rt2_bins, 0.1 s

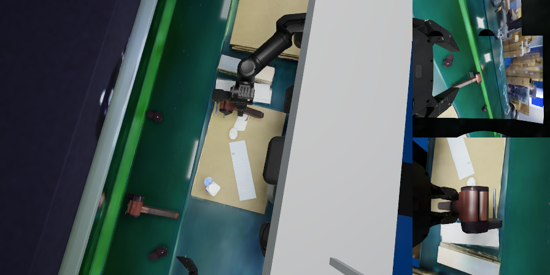R 205 -286 101, -13 -1 -99, 6 -100 0, 31. L 374 454 242, 75 -31 -59, -37 -93 1, 108. Camera 297 104 1308, 4 -17 -98, -98 -22 0

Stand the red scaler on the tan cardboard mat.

0 128 128 128 128 128 128 255 128 128 128 128 128 128 0
